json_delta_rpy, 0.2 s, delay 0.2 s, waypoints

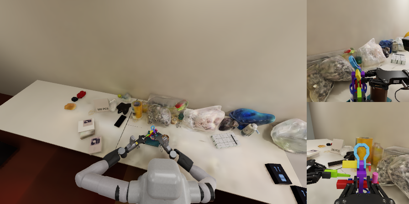R 474 35 191, 79 61 0, 61 -79 0, 21. L 439 118 198, 62 -77 -10, -78 -63 0, 10. Camera -42 72 1269, 65 -1 -76, 0 -100 2

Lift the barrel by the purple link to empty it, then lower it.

{"right": {"position": {"x": 4.0, "y": 4.0, "z": 0.0}, "rotation": {"roll": 0.3, "pitch": 0.3, "yaw": 0.3}, "grip": 0.00}, "left": {"position": {"x": -2.0, "y": 2.0, "z": 6.0}, "rotation": {"roll": 0.1, "pitch": -0.6, "yaw": 0.1}, "grip": 0.00}}
